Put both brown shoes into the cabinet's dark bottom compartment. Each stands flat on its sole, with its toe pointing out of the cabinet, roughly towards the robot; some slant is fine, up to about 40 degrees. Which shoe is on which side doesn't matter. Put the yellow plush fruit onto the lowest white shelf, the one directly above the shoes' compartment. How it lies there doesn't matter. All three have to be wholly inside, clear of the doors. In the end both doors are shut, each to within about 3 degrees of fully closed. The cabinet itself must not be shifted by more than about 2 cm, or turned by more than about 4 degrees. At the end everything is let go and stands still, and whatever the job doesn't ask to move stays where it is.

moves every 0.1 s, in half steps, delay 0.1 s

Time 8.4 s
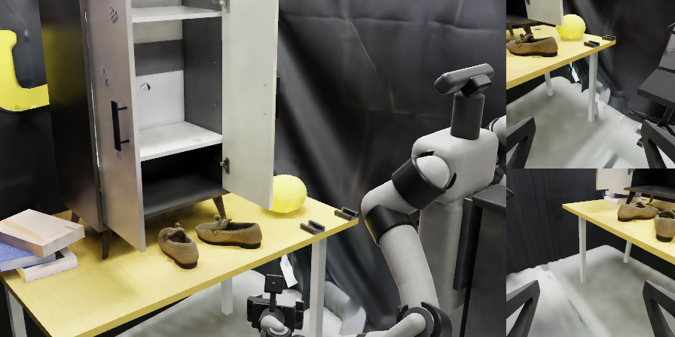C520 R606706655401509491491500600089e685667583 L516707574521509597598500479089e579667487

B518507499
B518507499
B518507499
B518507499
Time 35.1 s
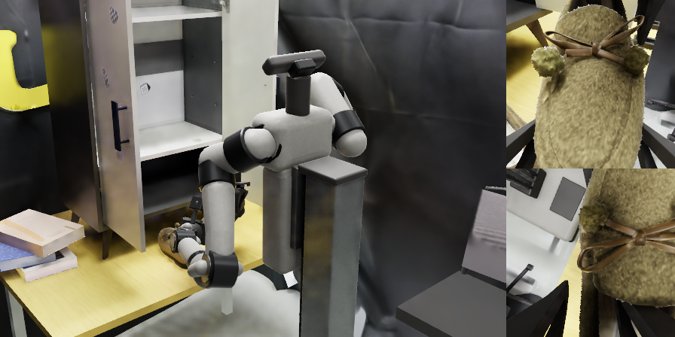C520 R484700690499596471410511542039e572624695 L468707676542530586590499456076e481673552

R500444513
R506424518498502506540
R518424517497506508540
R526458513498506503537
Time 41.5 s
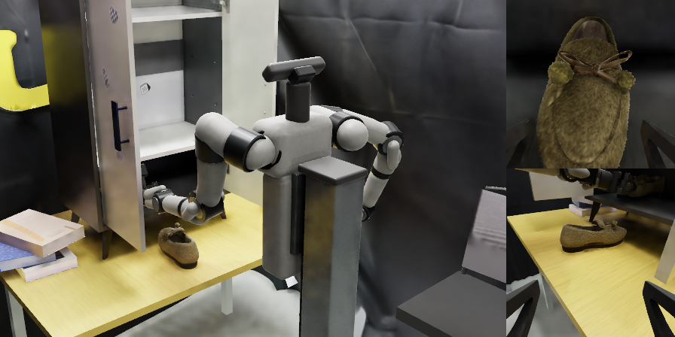C520 R527706703401508493493499600089e602634679 L398701728446522581583499555089e470665620

L523526442
L526508444
L529498438
L531496432500498500500
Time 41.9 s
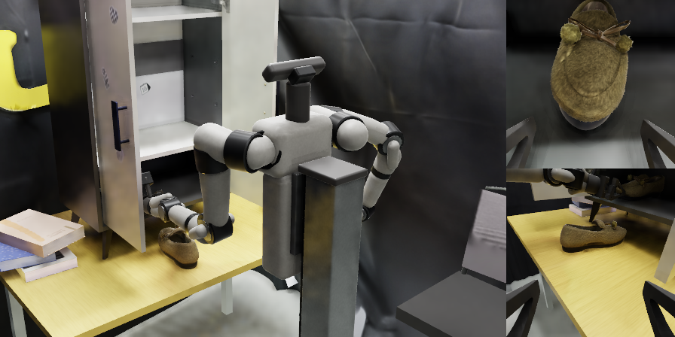C520 R527706703401508493493499600089e602634679 L404702718446523581583499556089e477675608

L527500437e549536445
L525498443500496503500e549530452
L526492452
L522490456
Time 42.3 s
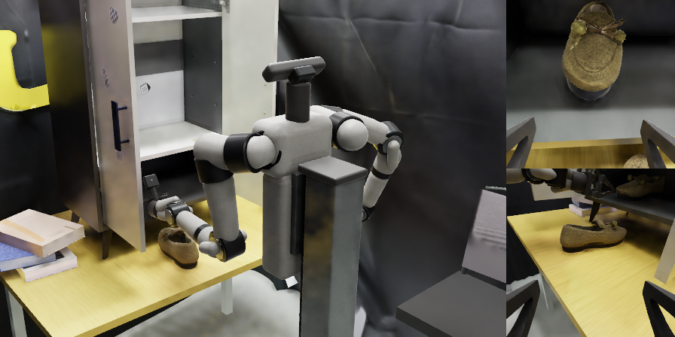C520 R527706703401508493493499600089e602634679 L411700708446521581583498556089e485681598

L512494459499498502500
L508498468
L506498474500498503500
L503496477e526508490
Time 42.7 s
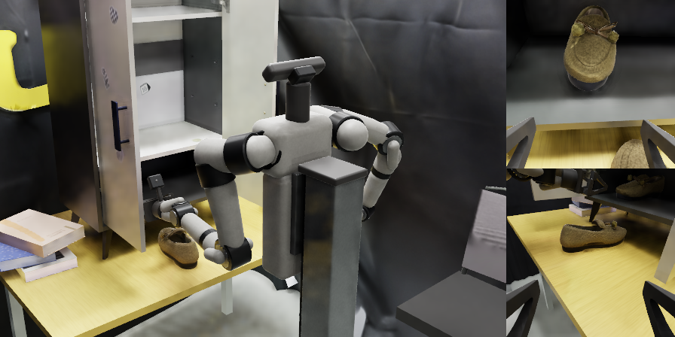C520 R527706703401508493493499600089e602634679 L414698703446521582583499556089e488683592

L503498480e528506494
L502496481
L501496480
L501496480
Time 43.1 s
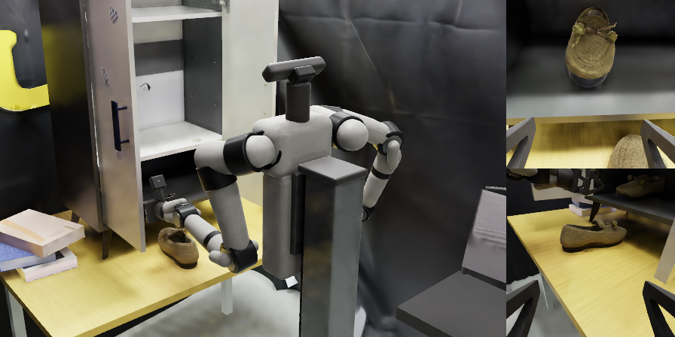C520 R527706703401508493493499600089e602634679 L416697700445520581583498556089e492684590

L502500481
L500502487
L496502492
L495500493
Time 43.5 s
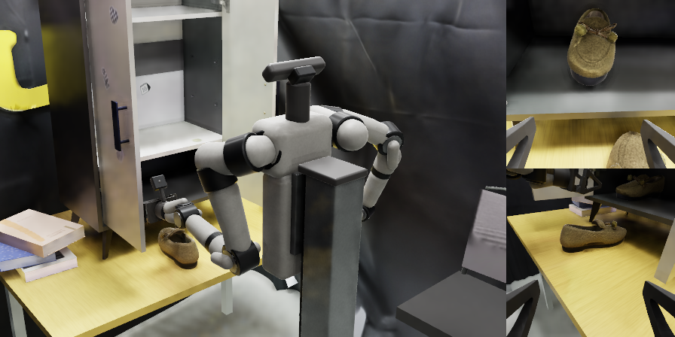C520 R527706703401508493493499600089e602634679 L417697699445520581583498556089e493684589

L495500493
L497502495
L497504498
hold
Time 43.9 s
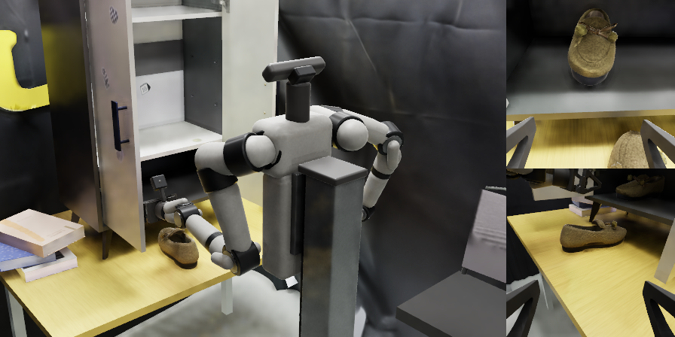C520 R527706703401508493493499600089e602634679 L417697698445520581583499556089e493684589

hold
hold
hold
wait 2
L514508501495504493461
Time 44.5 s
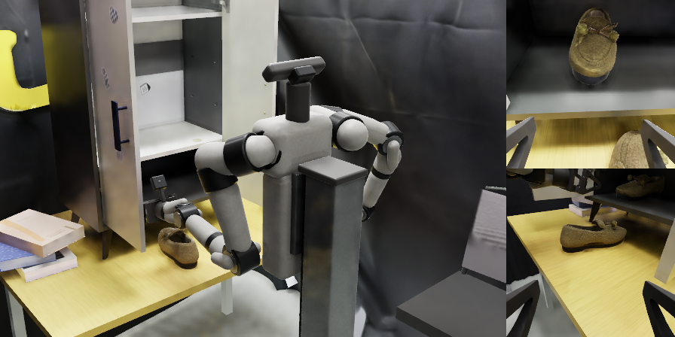C520 R527706703401508493493499600089e602634679 L416697698445520581583500556089e493684588

L528514500490508487461
L547518502484512482476
L559524503479516475500
L564526497477518474500
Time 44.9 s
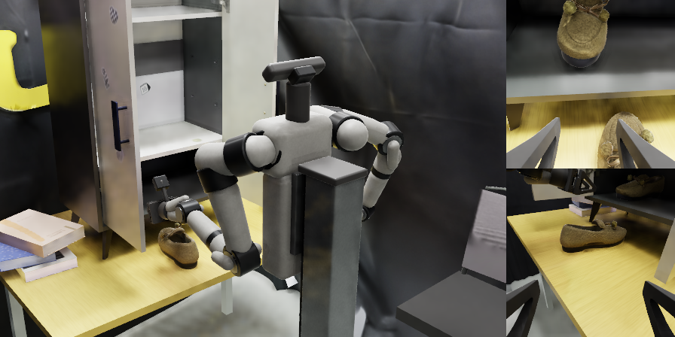C520 R527706703401508493493499600089e602634679 L424701698454538581586495551049e493684587

L563522492476518478500
L567522484475518480500
L567522480477516481500
L543508488486510489500
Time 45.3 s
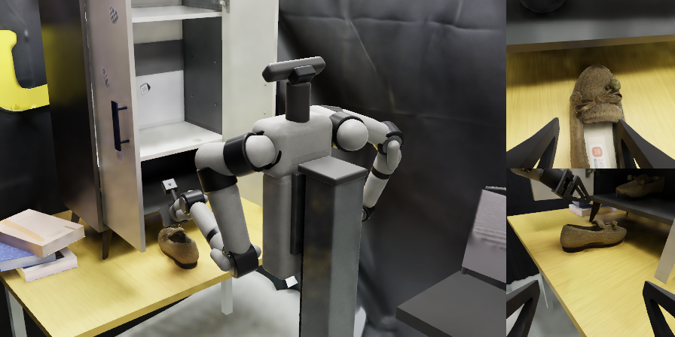C520 R527706703401508493493499600089e602634679 L437708693471559575590490542049e492684585

L537508489488510493500
L538508484487510494500
L540506486488510493500
L532504489489508494500
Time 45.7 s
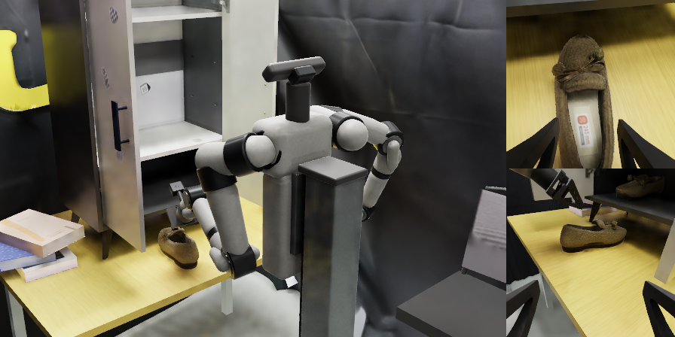C520 R527706703401508493493499600089e602634679 L443710690477567571592490539049e491684584

L522502495495506496500
L520500498497504498500
L519502495495504496500
L519502495495504496500
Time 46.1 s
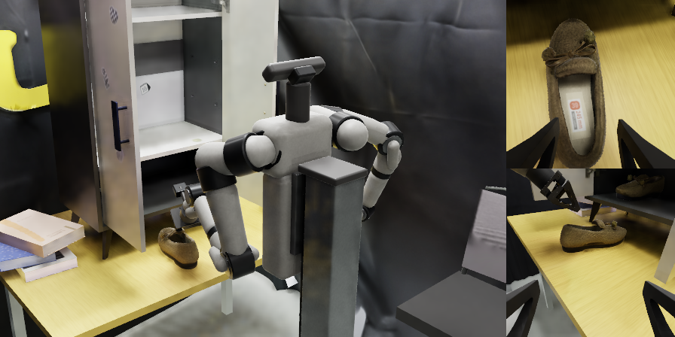C520 R527706703401508493493499600089e602634679 L448711688482571568593489536049e490684583

L515502494497504498500
L518502497497504498500e485500493
L518502497495504496500e484500495
L508500496
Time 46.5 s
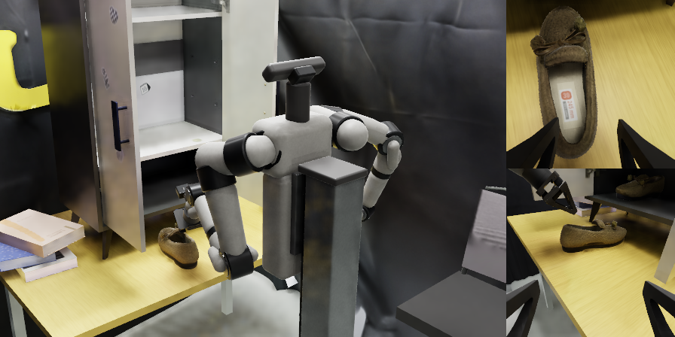C520 R527706703401508493493499600089e602634679 L451712686486574566593487534049e489684582

L503498500
hold
L504498501
hold
L503498502
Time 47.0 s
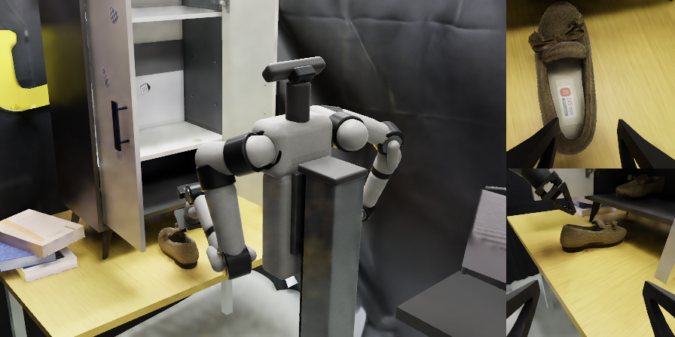C520 R527706703401508493493499600089e602634679 L451712686486574565593488534049e489684582

hold
hold
hold
L498514509491504498500
L498528516483504496500
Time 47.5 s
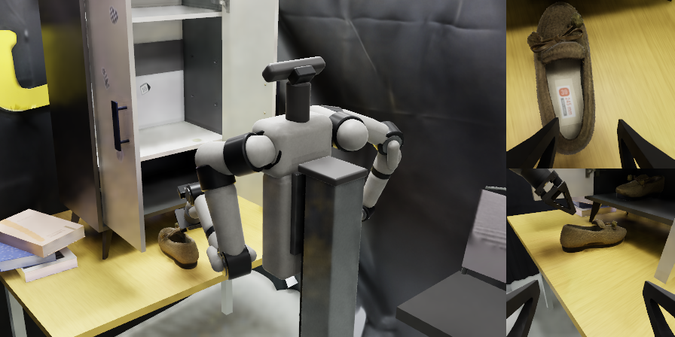C520 R527706703401508493493499600089e602634679 L451712686486576564594489534049e487683584

L494540526475506493500
L494544536472506490500
L490544541472506490500
L492540539475506490500
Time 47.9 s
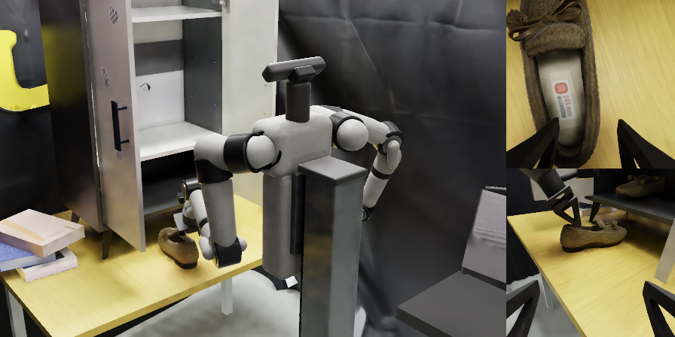C520 R527706703401508493493499600089e602634679 L451723691494588547594490532049e481681595

L493522525487504494500
L492518519495500496500
L496528517497500498500
L499536514495500496500
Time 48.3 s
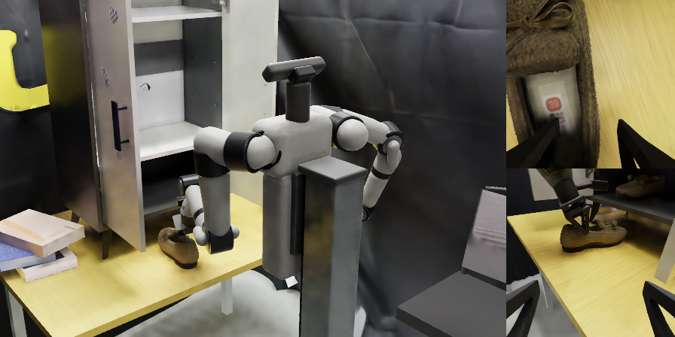C520 R527706703401508493493499600089e602634679 L450729695498592539595489531049e477677604

L496520517
L494516513
L497518510e489496504
L498518506e488496503
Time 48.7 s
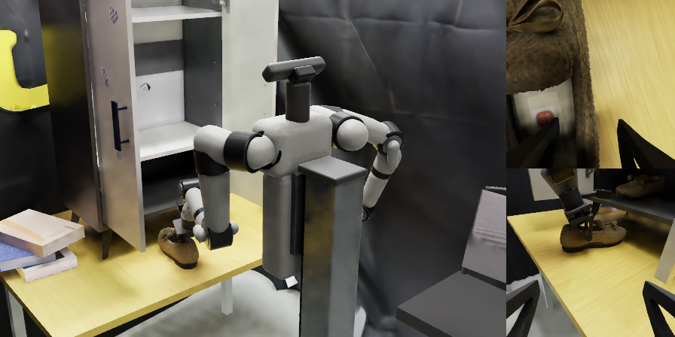C520 R527706703401508493493499600089e602634679 L451732698499592539594488531049e476676606

L495518503
L493520502
L498522503
L499516502
